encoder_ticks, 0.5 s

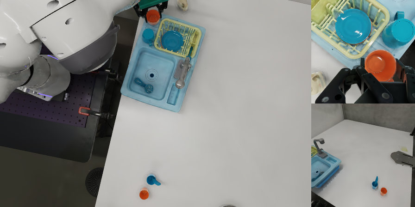R joints 2 41 48 -127 -68 122 -18, 343 334 134, 18 -33 -93, -87 -50 1, 58. Camera 434 -72 1053, -1 6 -100, 98 20 0
2072,2518,2599,604,1274,3441,1842,58

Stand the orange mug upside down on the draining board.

2066,2512,2603,600,1276,3446,1839,85
